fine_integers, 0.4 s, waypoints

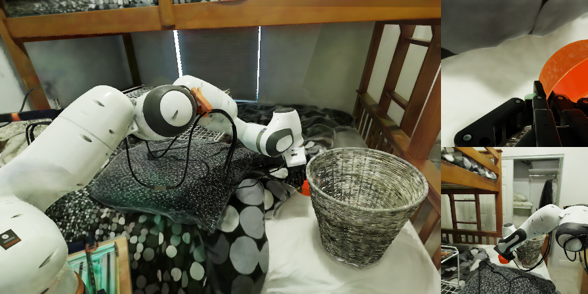R 773 172 36, 23 -13 -97, 95 27 18, 4. Camera 233 -357 629, 32 81 -48, 92 -39 -5
77345,17175,3595,17572,22830,511,433

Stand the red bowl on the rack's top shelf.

70082,21462,20366,15608,24012,1022,0
